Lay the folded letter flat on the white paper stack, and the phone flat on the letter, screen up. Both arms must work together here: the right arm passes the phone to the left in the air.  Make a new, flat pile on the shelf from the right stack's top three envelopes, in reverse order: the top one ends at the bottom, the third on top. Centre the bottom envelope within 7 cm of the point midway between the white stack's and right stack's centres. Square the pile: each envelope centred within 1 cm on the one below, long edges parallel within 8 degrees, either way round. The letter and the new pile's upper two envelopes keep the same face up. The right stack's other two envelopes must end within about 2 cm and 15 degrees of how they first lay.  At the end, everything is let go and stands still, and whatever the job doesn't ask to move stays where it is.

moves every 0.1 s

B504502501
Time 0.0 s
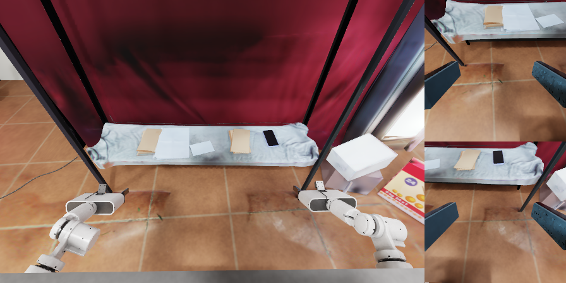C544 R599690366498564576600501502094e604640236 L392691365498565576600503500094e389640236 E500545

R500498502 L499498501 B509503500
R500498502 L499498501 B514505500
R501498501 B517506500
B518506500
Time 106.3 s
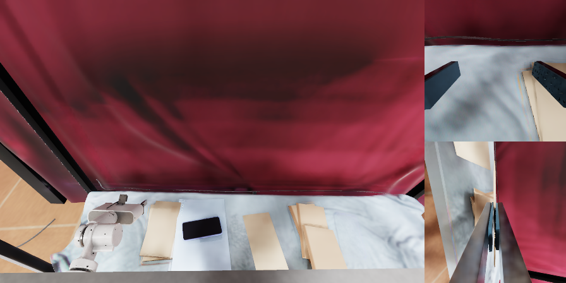C545 R594696284482523596506403524001e646626227 L414703361503571570600500496094e424640237 E500545

hold
R477505509500495500499e493506507
R426513528501482501499e480517524
R392513538503473501499e470522538
R413506530504478500499e474516533
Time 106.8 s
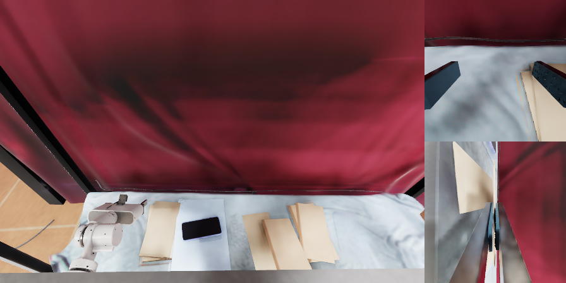C545 R563700295457521588499403523001e639631236 L413703361503571570600500496094e424640237 E500545

R463501513502491500499e488507514
R493500502
hold
hold
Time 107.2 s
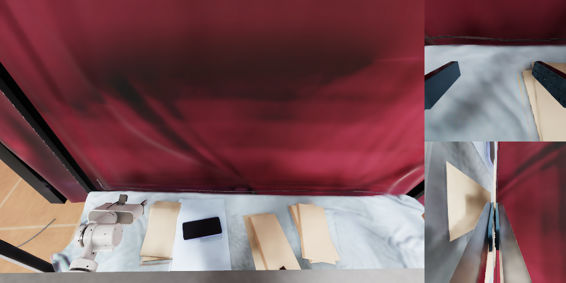C545 R557700296453520586498402521001e636632239 L414703361503571570600500496094e424640237 E500545

hold
R497504504
R493507507
R491508507
R491508507
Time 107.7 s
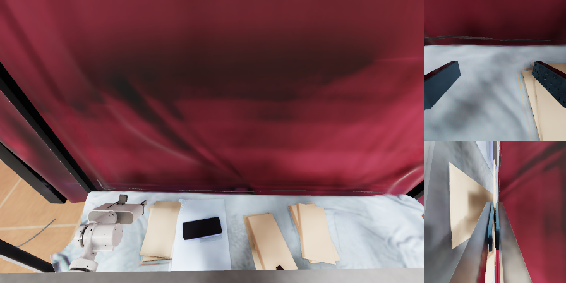C545 R555703298452520586498402522001e633634239 L414703361503571570600500496094e424640237 E500545

R491508507
R492507506501501500499
R496505503
R499504501
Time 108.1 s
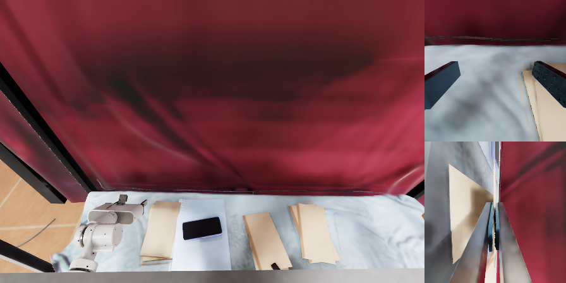C545 R552706301453519586498402521001e629636240 L414703361503571570600500496094e424640237 E500545

R500503500500500500515
R499501500500500500515
R500500500499500500508
hold
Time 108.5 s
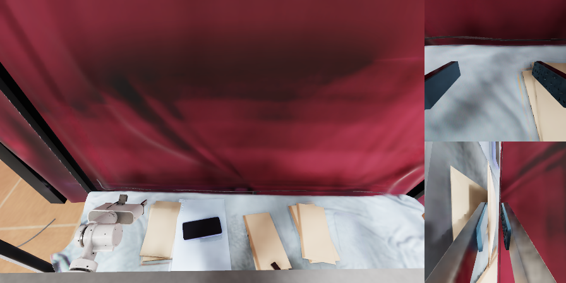C545 R552706301453520586498402521015e629636240 L414703361503571570600500496094e424640237 E500545

hold
hold
R500506499495500499500
R500513497489500498500
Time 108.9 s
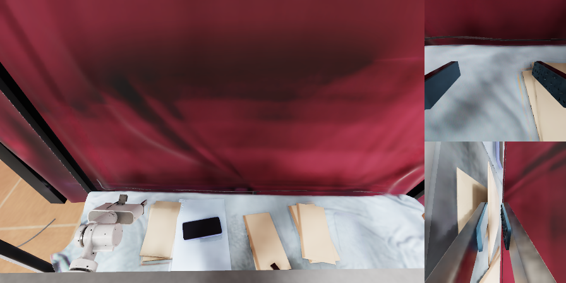C545 R552708300453525585497404527015e630635240 L414703361503571570600500496094e424640237 E500545

R501513497488500499500
R501511498490500499500
R501510499491500499500
R501505493495500500500
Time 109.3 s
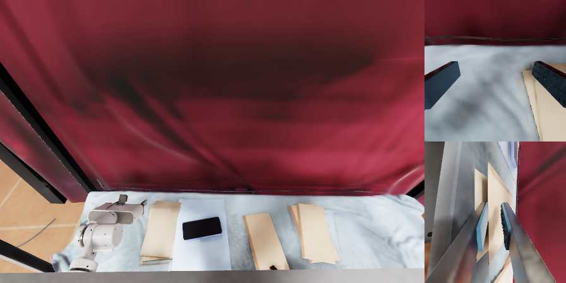C545 R552713299454537580496408540015e635633242 L414703361503571570600500496094e424640237 E500545

R502500489
R502498488
R502499489
R501499492
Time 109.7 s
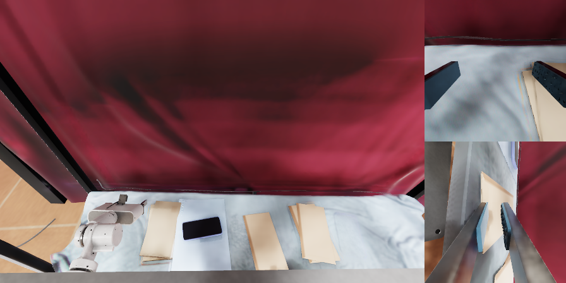C545 R553712295454538580496409540015e636632240 L414703361503571570600500496094e424640237 E500545

R500494495500500500484
R500488496500500500484
R501487496499500500495
R501488496
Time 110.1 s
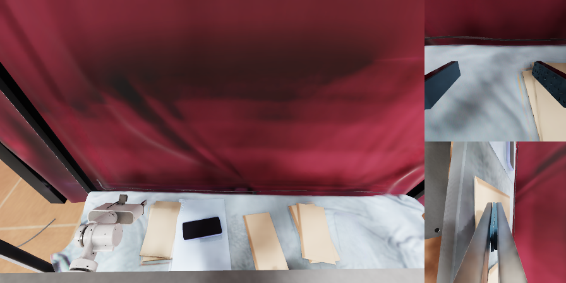C545 R553707293454538580496409541000e639631240 L414703361503571570600500496094e424640237 E500545

R501488496
R501488496
R501493498
hold
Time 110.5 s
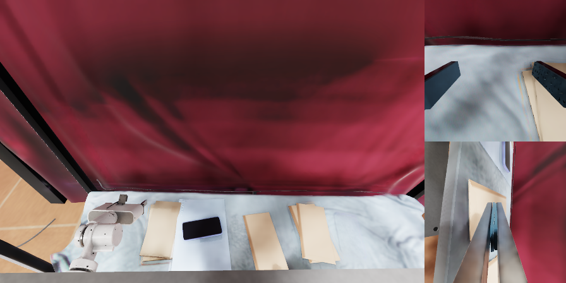C545 R553703292454538580496409541000e641630239 L414703361503571570600500496094e424640237 E500545

hold
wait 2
R501501503e499501502
R503502510500502500500e499501507
R506503520499504499500e498501514
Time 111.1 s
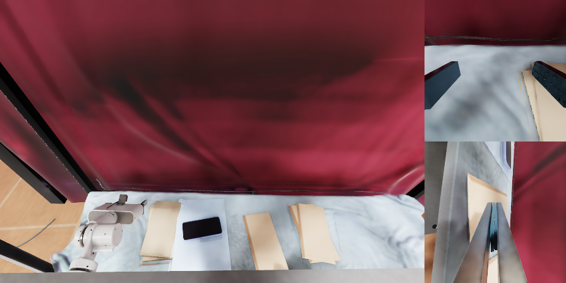C545 R554704293455539581495409541000e642629240 L414703361503571570600500496094e424640237 E500545

R509504530498506499500e498500521
R512503537497507499500e497499527
R513502541496508499500e497496533
R514502544496509499500e496495536
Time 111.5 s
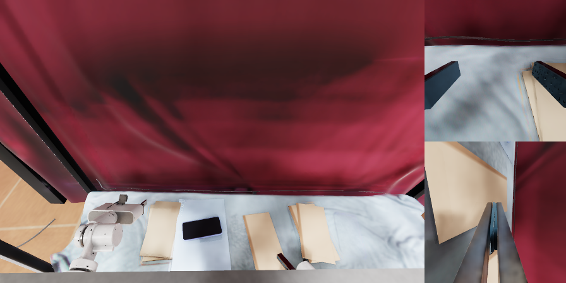C545 R560706311466544583499412547000e640628254 L414703361503571570600500496094e424640237 E500545

R514501546496509498500e495492538
R514499545495509498500e496489540
R513496543494508499500e496485541
R513494540494508498500e497482541
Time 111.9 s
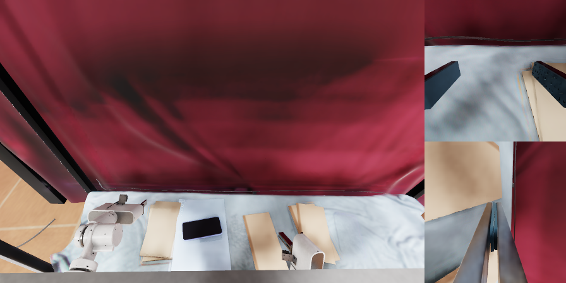C545 R566706329478552583503416554000e638623271 L414703361503571570600500496094e424640237 E500545

R513493536494507497500e496481539
R511491532493506498500e496478536
R510490526494506498500e496478532
R509490522495505498500e496480528
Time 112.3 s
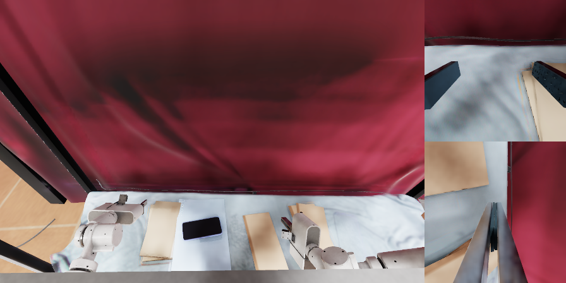C545 R571702342488560579505421561000e636614286 L414703361503571570600500496094e424640237 E500545

R507490517495504498500e497480524
R506491513496503498500e497483519
R504493509497502498500e498487513
R503496505e499493507
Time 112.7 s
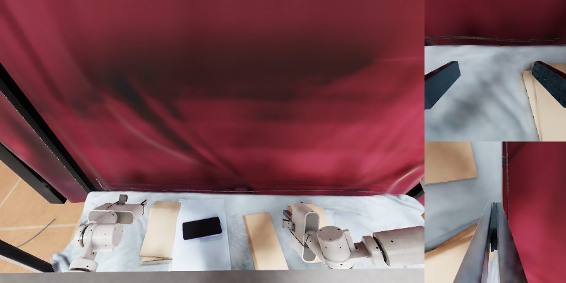C545 R573699347493565576505424565000e635608293 L414703361503571570600500496094e424640237 E500545

R501499502e500497502
hold
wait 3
R503501504499502500500e500500500
R514504515498508500500e498500501
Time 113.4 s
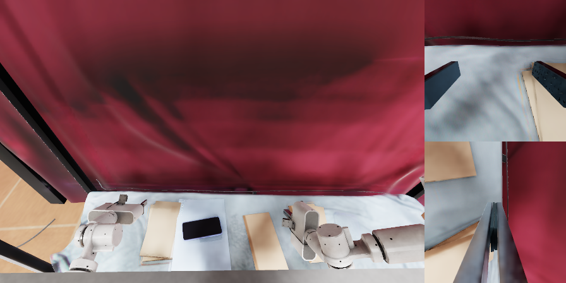C545 R575699349496566575507425566000e634608294 L414703361503571570600500496094e424640237 E500545

R529507528498516500500e496501502
R541509536496523501500e494502502
R550511538494528503500e494501503
R555512535493533506500e492501504
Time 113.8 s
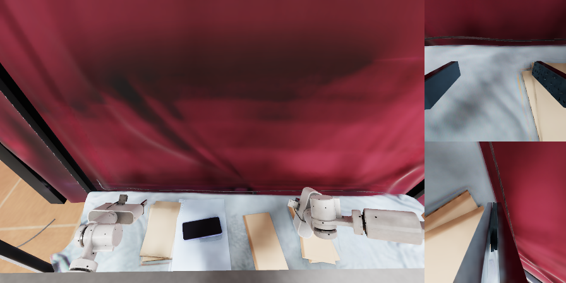C545 R594704364521572567534431564000e632608295 L414703361503571570600500496094e424640237 E500545

R554514526491537511500e491501504
R548514517490539515500e491500505
R538515509490540519500e490499506
R523514503491539523500e491499507
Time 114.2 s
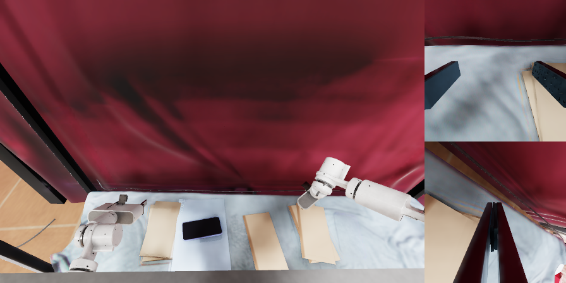C545 R613710371533587537581454537000e628608297 L414703361503571570600500496094e424640237 E500545

R510512500492537525500e491498507
R500509500493535525500e491498507
R492506501495530523500e492498506
R488503503497525520500e495498505
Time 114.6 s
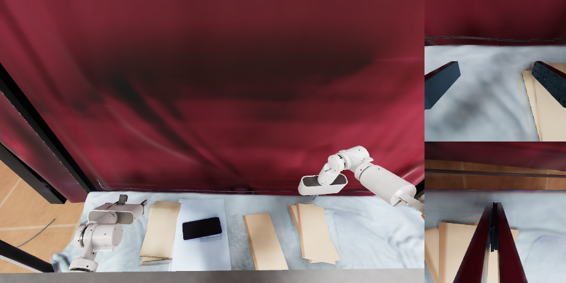C545 R614713371515597517599485499000e625607299 L414703361503571570600500496094e424640237 E500545

R490500503498518515500e497498504
R493499503499510509500e499499502
R497500501500503503500e499500501
hold
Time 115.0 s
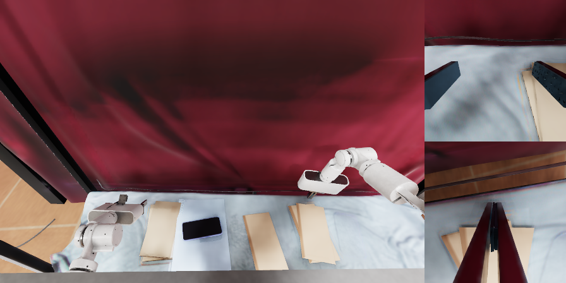C545 R610713372503599513598500482000e624606301 L414703361503571570600500496094e424640237 E500545

hold
hold
hold
R500505499498500501500
R501508497497500501500
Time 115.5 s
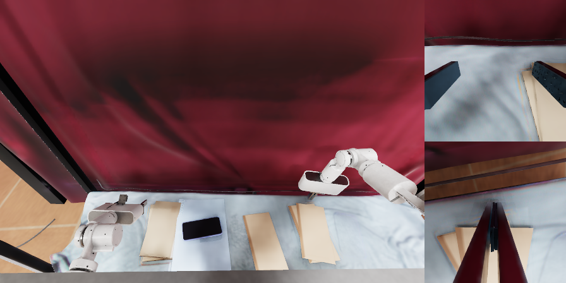C545 R611715371502599511598500482000e622606301 L414703361503571570600500496094e424640237 E500545

R499508497497501501500
R498508498497500501500
R498504499
R499501497
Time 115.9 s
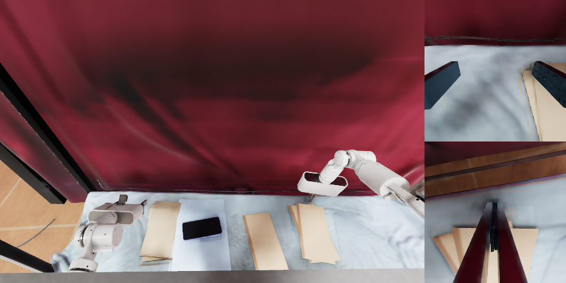C545 R611717370501600508598500482000e618605304 L414703361503571570600500496094e424640237 E500545

R499500495
R499501494
R500501494
R500501495
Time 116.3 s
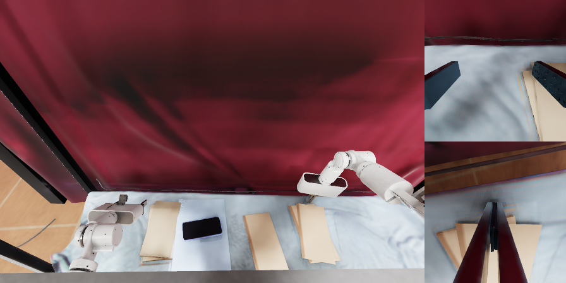C545 R609717369501600509598501482000e621607301 L414703361503571570600500496094e424640237 E500545

R500501495
R500501495
R500501497
R500500498
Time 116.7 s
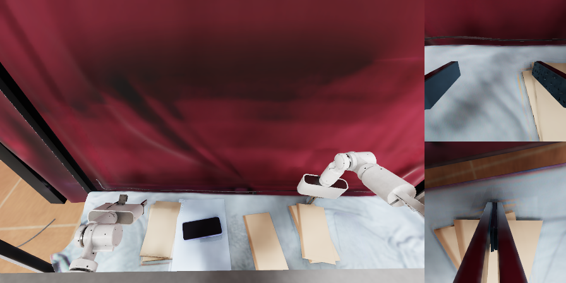C545 R609717367501600509598501482000e623607300 L414703361503571570600500496094e424640237 E500545

R500500497
R499500497
R499500497
R500501497
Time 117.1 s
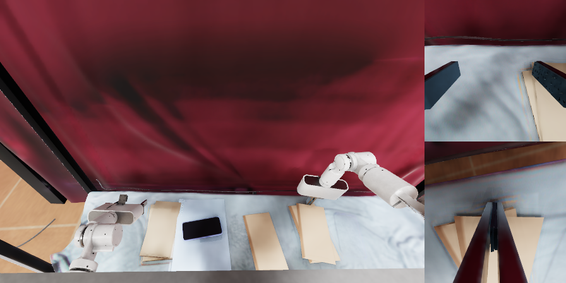C545 R609717366501600509598501482000e624608299 L414703361503571570600500496094e424640237 E500545

R500501496
R499500496
R500500496
R500501497
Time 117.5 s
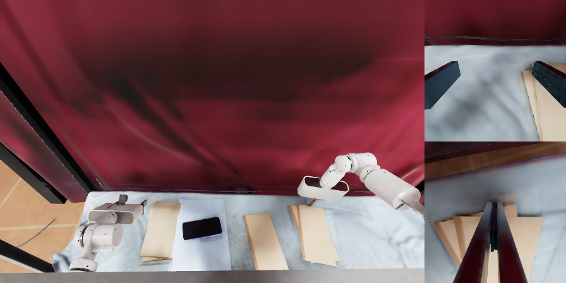C545 R609717365501600509598501482000e626609298 L414703361503571570600500496094e424640237 E500545

R500501497
R500500498
hold
hold
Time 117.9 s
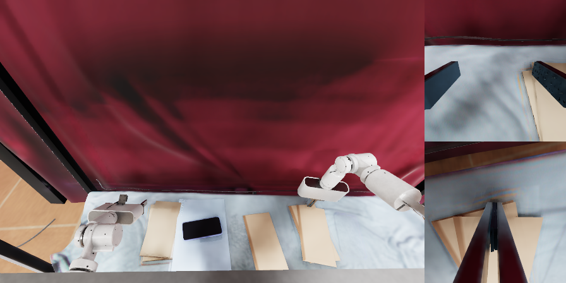C545 R609717364501600509598501482000e627609297 L414703361503571570600500496094e424640237 E500545

hold
R498500494
R497500488
R499501485
R499501486
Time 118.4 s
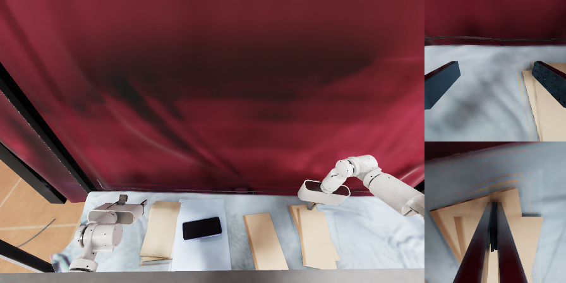C545 R608717359501600509598501482000e631610294 L414703361503571570600500496094e424640237 E500545

R498501486
R498501486
R498501486
R498500486
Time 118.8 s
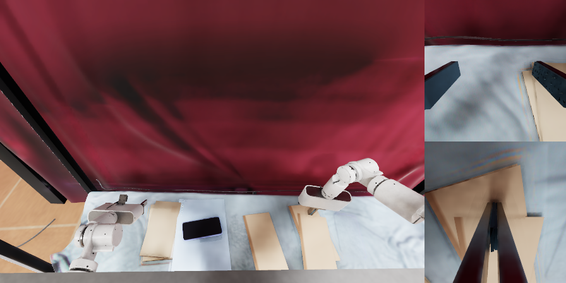C545 R606717354501600509598501481000e635611290 L414703361503571570600500496094e424640237 E500545

R499500487
R499501486
R498501486
R498501486
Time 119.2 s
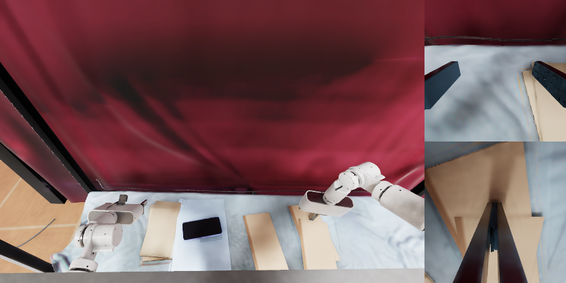C545 R605717348501600509598501481000e639612287 L414703361503571570600500496094e424640237 E500545

R498500486
R498500486
R498501487
R498501487
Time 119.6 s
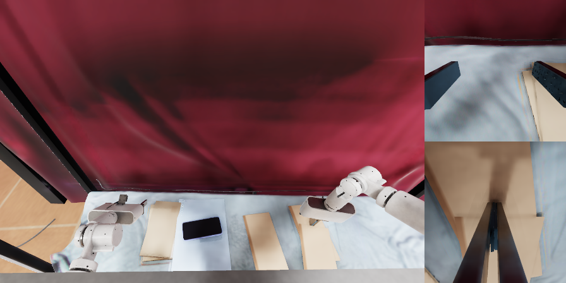C545 R604717342501600509598501481000e642612284 L414703361503571570600500496094e424640237 E500545

R499501488
R499500488
R499494493
R500489499
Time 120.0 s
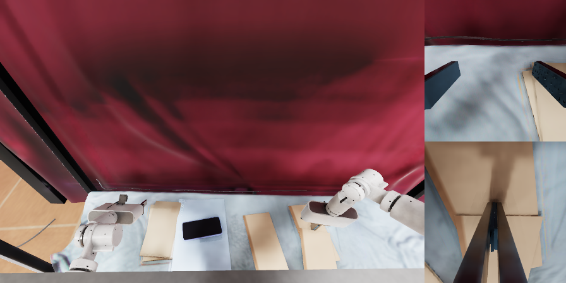C545 R604715338501600508598501482000e645612281 L414703361503571570600500496094e424640237 E500545

R501493500
R500495495503495500514
R499495490506491499507
R499495487507490499500
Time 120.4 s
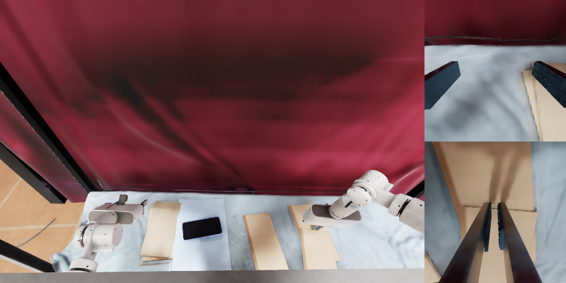C545 R603712336500599513599501488007e648610279 L414703361503571570600500496094e424640237 E500545

R498496487507490499500
R500498487507490499500
R499499488506490499500
R499499487506490498505
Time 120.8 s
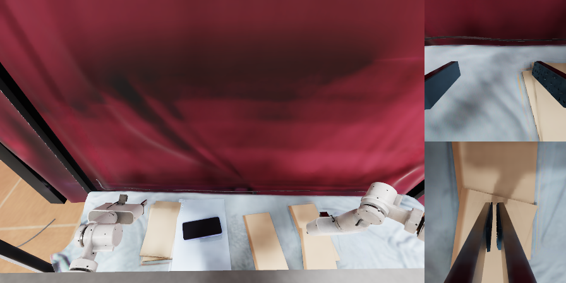C545 R602711330499597525600500506005e655608273 L414703361503571570600500496094e424640237 E500545

R499499487507490498505
R499499487507490498500
R499500487507490498500
R498499487507490498500
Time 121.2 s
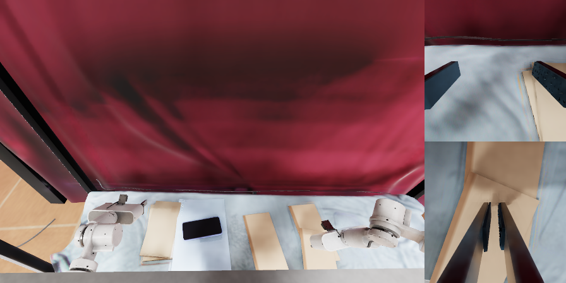C545 R602710325497594535598496521008e659607266 L414703361503571570600500496094e424640237 E500545

R499499488506491498500
R499500488507491497507
R499499487508491496507
R498499487507492497500e504497494
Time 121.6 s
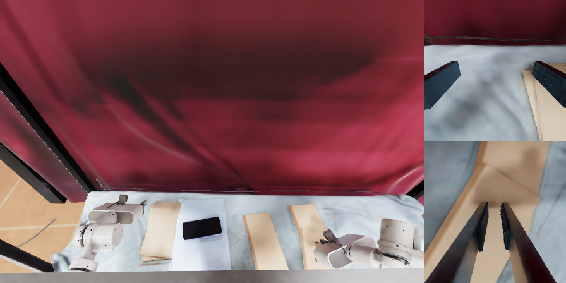C545 R601710319495589545594488533015e662607261 L414703361503571570600500496094e424640237 E500545

R499499488506492497500e504497496
R498498488507490495500
R498499488508491495500
R498500486508491496507
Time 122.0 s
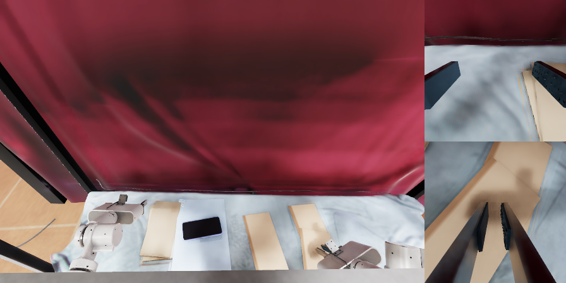C545 R600709315494585553588480542015e663607257 L414703361503571570600500496094e424640237 E500545

R498499486508490496507
R498499486507490496500e502500492
R498499486507491496500e500501495
R498499487508491495500
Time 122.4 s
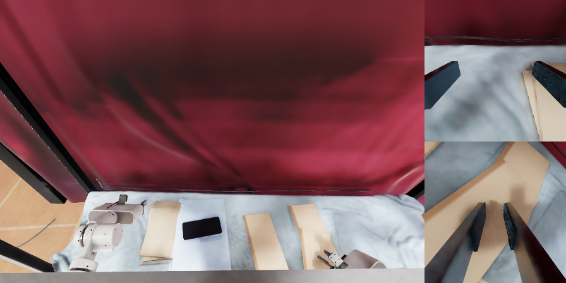C545 R600708309491578562580469551022e664607252 L414703361503571570600500496094e424640237 E500545

R497498489507492495500
R497499487507493495506
R498499486508493494506
R498499487507493494500e495507495
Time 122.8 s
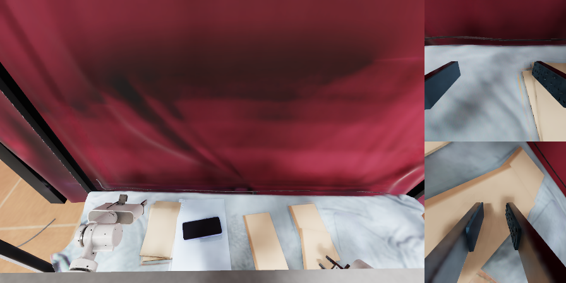C545 R599708303490571570570455556027e663611245 L414703361503571570600500496094e424640237 E500545

R498499488507494494500e495507497
R497498488508493493500
R497499486508493494500
R497499486508493494507
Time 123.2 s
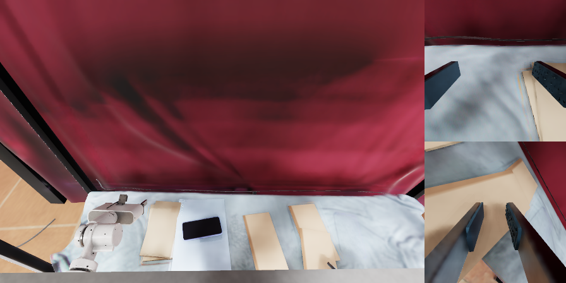C545 R599707298489563577559442556029e660614242 L414703361503571570600500496094e424640237 E500545

R497498486508493493507
R497498486508493493500
R497499487508493493500e492509495
R497499486508493493500e491509496
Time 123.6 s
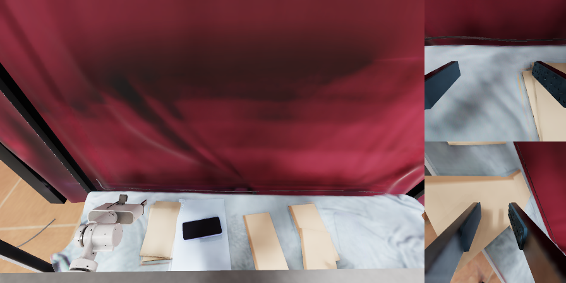C545 R598707292487555582547431554034e658617238 L414703361503571570600500496094e424640237 E500545

R497498487508494494500
R497499488508495494500
R497499487508495493500
R497499487508495492500
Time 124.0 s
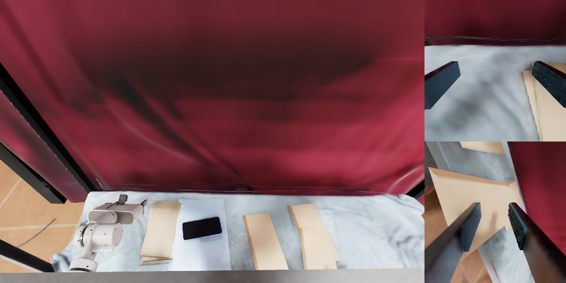C545 R597706287485545588536420548034e654621233 L414703361503571570600500496094e424640237 E500545

R497499486508495492500
R497500486509495492500
R497500487508496493500
R497501488507497493500
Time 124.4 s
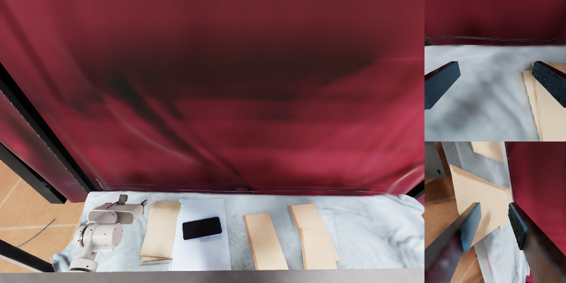C545 R596705282484536592522411539034e648625228 L414703361503571570600500496094e424640237 E500545

R498503489507497493500
R498503493504498496500
R498505496502499498500
R499507497503499498500
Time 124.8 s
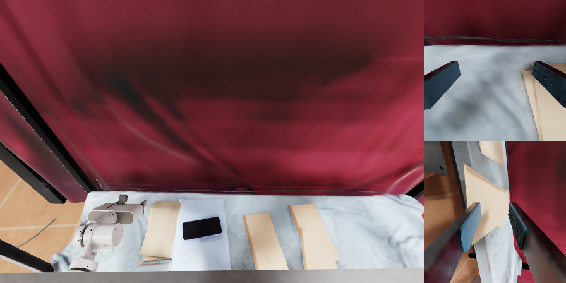C545 R596707278483530594514406532034e642628224 L414703361503571570600500496094e424640237 E500545

R499507497502499498500
R498506497502499498500
R499506497
R499506497502500498500
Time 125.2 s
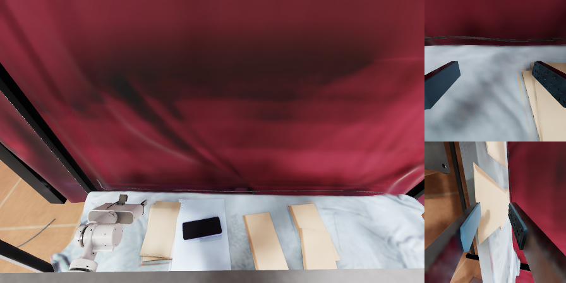C545 R596710277483528595511405530034e637630222 L414703361503571570600500496094e424640237 E500545

R499505498
R499504498501499499500
R500504498
R499503498501500499500
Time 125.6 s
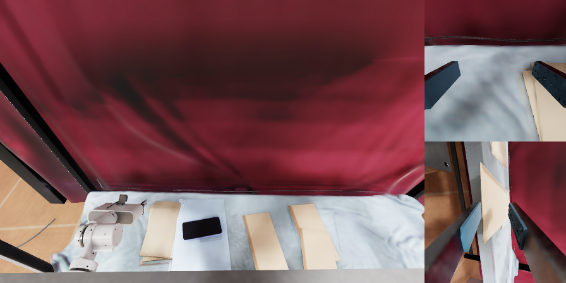C545 R595712276483526595509404528034e634632221 L414703361503571570600500496094e424640237 E500545

R499503498
R499503499501500499500
R500503499
R500503498501499499500
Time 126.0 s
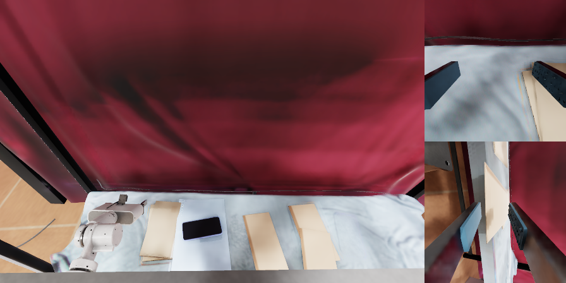C545 R595713275483525595508404527034e631633220 L414703361503571570600500496094e424640237 E500545

R499503499
R499503499
R499503498501500499500
R500503498
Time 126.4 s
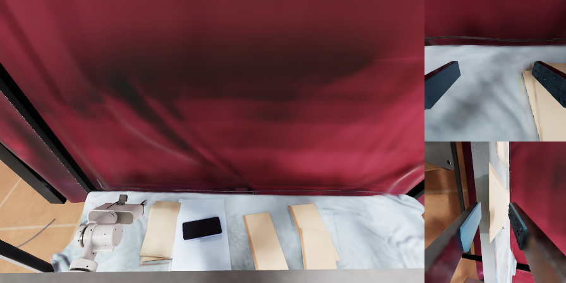C545 R595714275483524595506404526034e628634219 L414703361503571570600500496094e424640237 E500545

R499503499501500499500
R499503499
R499502499501499500500
hold
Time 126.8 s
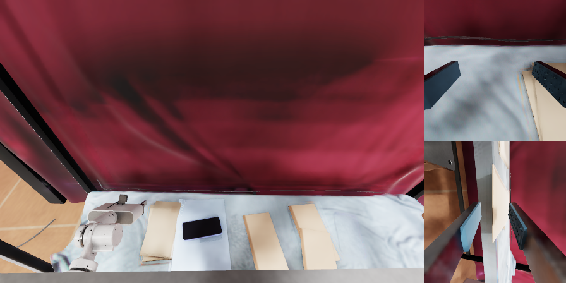C545 R595715274482523596505403524034e625635218 L414703361503571570600500496094e424640237 E500545

hold
hold
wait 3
R499501506500500500495
R498503511500500500495
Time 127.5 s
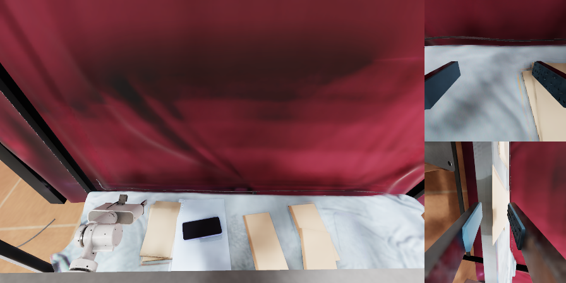C545 R594716275482523596505403524031e625635219 L414703361503571570600500496094e424640237 E500545

R498504513
R498504513
R498503513
R498503511
